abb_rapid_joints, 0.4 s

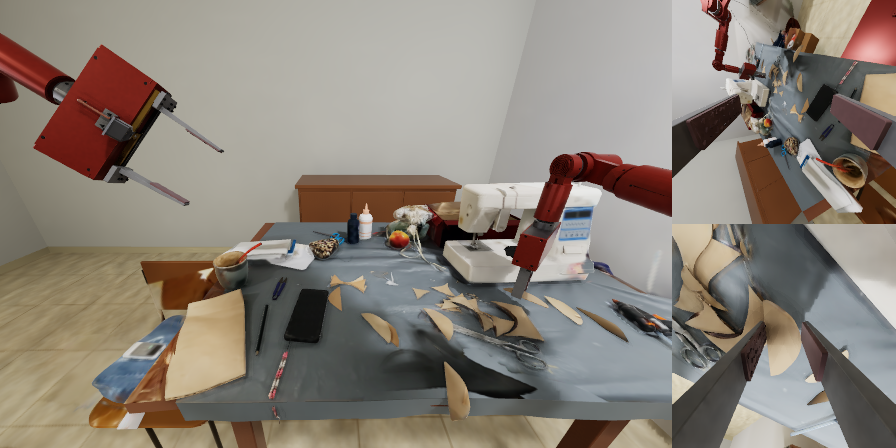R joints 22 74 -43 -23 132 98 -40, 573 -455 54, -2 1 -100, 65 -76 -2, 35. L joints -62 56 50 -58 -5 -92 -41, 462 228 360, 6 -80 -60, -33 55 -77, 94. Torso joints 480. Base. Camera 99 0 426, 92 1 -38, 2 -100 0
T_ROB_R: MoveAbsJ [22.4,73.9,-43.4,-23.2,132.0,98.0,-39.7], vmax, fine, tool0;
T_ROB_R: g_MoveTo 35.0;
T_ROB_L: MoveAbsJ [-61.9,56.5,50.3,-57.8,-5.1,-91.6,-41.0], vmax, fine, tool0;
T_ROB_L: g_MoveTo 94.0;
Set_torso [480.1];
Set_base [0.0,0.0,0.0];

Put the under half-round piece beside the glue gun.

T_ROB_R: MoveAbsJ [23.8,56.8,-45.4,-24.9,126.5,96.0,-22.7], vmax, fine, tool0;
T_ROB_R: g_MoveTo 24.8;
Set_base [0.0,0.0,-0.1];
